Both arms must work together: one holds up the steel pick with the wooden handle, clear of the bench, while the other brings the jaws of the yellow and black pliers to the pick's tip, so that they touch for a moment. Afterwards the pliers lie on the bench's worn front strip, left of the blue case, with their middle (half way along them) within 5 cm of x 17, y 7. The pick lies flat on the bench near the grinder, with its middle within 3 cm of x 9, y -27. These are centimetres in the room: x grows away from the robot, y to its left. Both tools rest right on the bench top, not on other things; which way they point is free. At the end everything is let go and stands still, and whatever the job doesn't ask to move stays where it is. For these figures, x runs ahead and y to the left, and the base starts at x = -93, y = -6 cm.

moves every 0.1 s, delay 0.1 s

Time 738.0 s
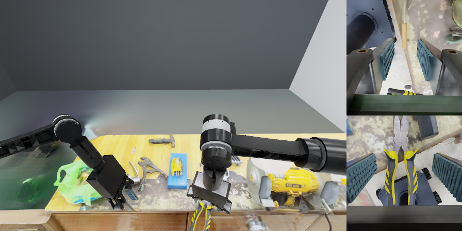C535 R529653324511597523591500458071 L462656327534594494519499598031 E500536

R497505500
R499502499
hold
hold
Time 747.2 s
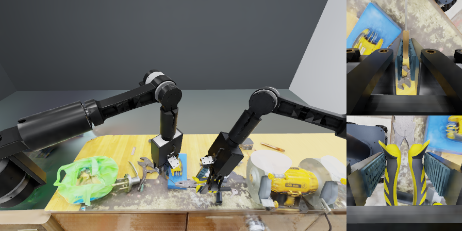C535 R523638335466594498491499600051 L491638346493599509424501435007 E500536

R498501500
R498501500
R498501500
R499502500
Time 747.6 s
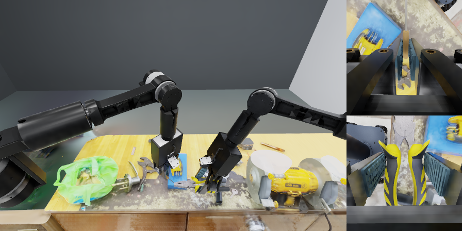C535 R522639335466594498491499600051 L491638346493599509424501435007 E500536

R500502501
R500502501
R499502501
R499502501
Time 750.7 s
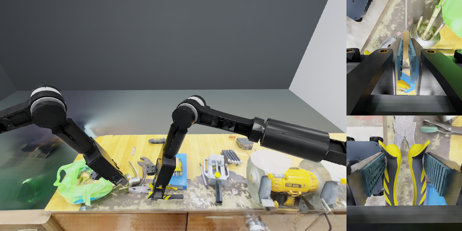C535 R480650335473596501500499600051 L453636337524595518443499582007 E500536

R486523498 L472499494501529496493
R493522498 L480499495500521497494
R496520499 L486499497500513498493
R497514499 L494499499500506499493
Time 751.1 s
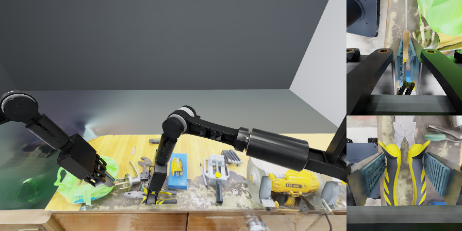C535 R475659335474596501500499600051 L444635335533594508478499598007 E500536

R499510499
R500506500
R500504499
hold
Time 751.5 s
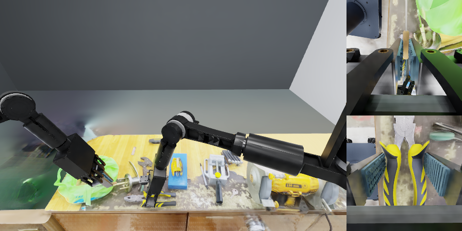C535 R474663335473596500500500600051 L443635335534594507481499598007 E500536

hold
hold
hold
R500500500500500499515
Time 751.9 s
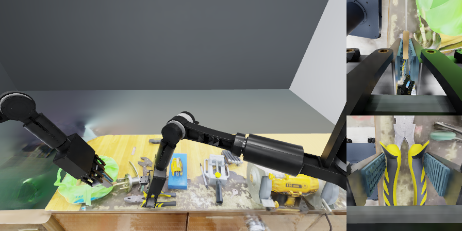C535 R474663335474596500500500600051 L443635335534594507481499598007 E500536

R500500500500500499515
R500500500500500500514
R500500500500500500507
hold
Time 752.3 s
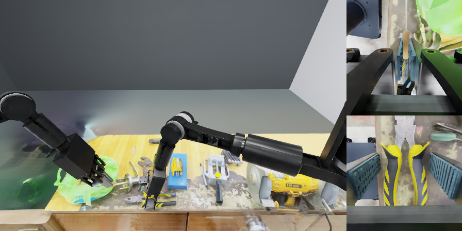C535 R474663335474597500500500600063 L443635335534594507481499598007 E500536

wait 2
R500495500
R500491500
R502482499 L501501500
R503472499 L502500500
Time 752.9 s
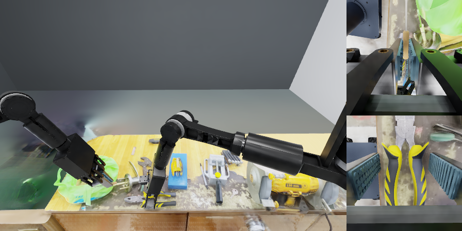C535 R474661334474597500499500600063 L443635335534594507481500598007 E500536

R516469496500502499500 L514501501
R528468492500504498500 L526502502
R540470490500505496500 L540502502501499500493
R549470487500505495500 L551503502
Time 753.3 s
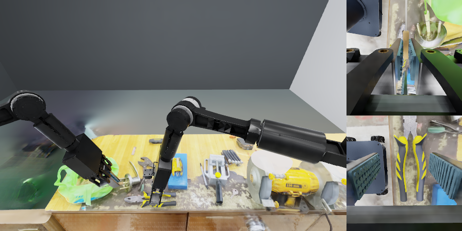C535 R483648331476597501504500600063 L451636335534594507480500598007 E500536

R551471487500505496500 L554504502500499500493
R552470486500506496500 L555504502
R553470486500506496500 L556504502500499500493
R552471486500506496500 L555503502
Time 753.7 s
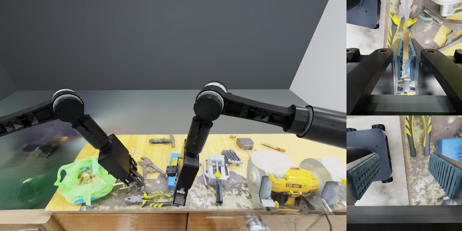C535 R504635324483598502512501599063 L473637337534594508477500597007 E500536

R551471484500506495500 L555503501500499500493
R551471486500506495500 L555504501
R551471486500506496500 L556504501501499500494
R551470485499506496500 L555504501
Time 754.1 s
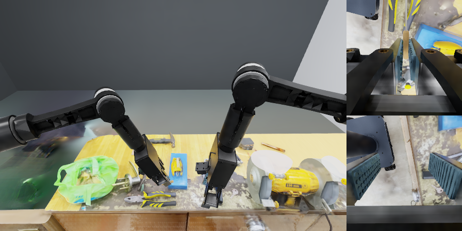C535 R526623317490599502520500598063 L497639338534594509475500597007 E500536

R551470485499506496500 L554504501500499500493
R551471485499506496500 L554503501
R548472486499506496500 L548503502500499500493
R546473486499506497500 L543503500500499500494
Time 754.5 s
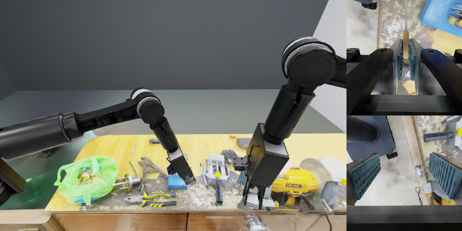C535 R548611310496600501529500596063 L519640340534594510473500596007 E500536

R532481490500504498500 L527502499
R519488495500503498500 L513501498
R509494497 L505500499
R503499500 L501500500
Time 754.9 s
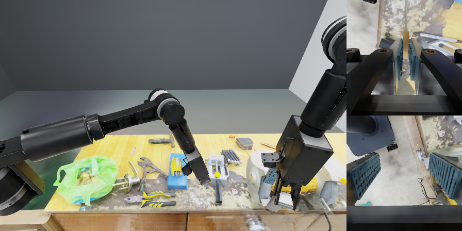C535 R560603306500600500534500594063 L529641340534594510472500596007 E500536

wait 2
B501496495
B502491490
B502487485
B502484483
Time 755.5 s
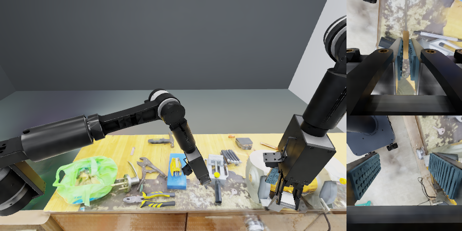C535 R561603306500600500534500594063 L529641340534594510472500596007 E500536

B502483481
B502483481
B502483481
B502483481
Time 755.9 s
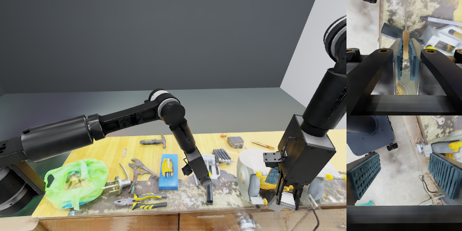C535 R561603306500600500534500594063 L529641340534594510472500596007 E500536

B502483481
B502483481
B502482481
B502482481
